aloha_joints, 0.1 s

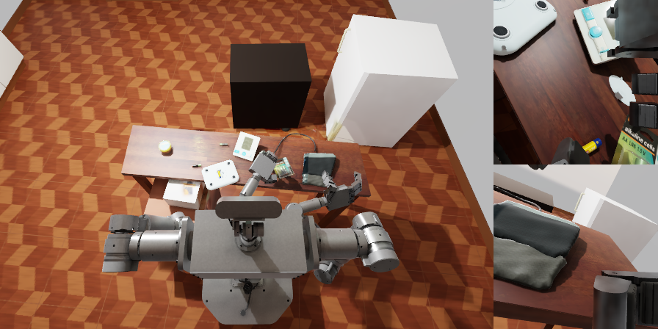R joints -111 104 -141 105 51 117 128, 361 -437 116, 94 -2 -35, 12 95 27, 123, tips -60 -29 152, -103 -170 146, -78 -189 142, -6 -90 64. L joints -99 -116 -40 60 -84 25 -68, 432 -89 73, 8 8 -99, 99 -9 7, 57, tips -58 79 132, -68 142 127, -46 169 130, -11 105 32. Camera -151 7 1247, 46 -1 -89, -1 -100 0
[-1.733, -2.022, -0.705, 1.043, -1.466, 0.443, -1.187, 0.44, -0.058, 0.079, 0.132, -0.068, 0.142, 0.127, -0.046, 0.169, 0.130, -0.011, 0.105, 0.032, -1.931, 1.816, -2.466, 1.826, 0.898, 2.035, 2.228, 0.99, -0.060, -0.029, 0.152, -0.103, -0.170, 0.146, -0.078, -0.189, 0.142, -0.006, -0.090, 0.064]

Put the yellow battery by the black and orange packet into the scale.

[-1.731, -2.029, -0.703, 1.001, -1.383, 0.408, -1.281, 0.46, -0.058, 0.079, 0.131, -0.067, 0.142, 0.127, -0.046, 0.169, 0.130, -0.011, 0.105, 0.032, -1.931, 1.816, -2.466, 1.826, 0.898, 2.035, 2.228, 0.99, -0.060, -0.028, 0.152, -0.103, -0.170, 0.146, -0.078, -0.189, 0.142, -0.006, -0.090, 0.064]
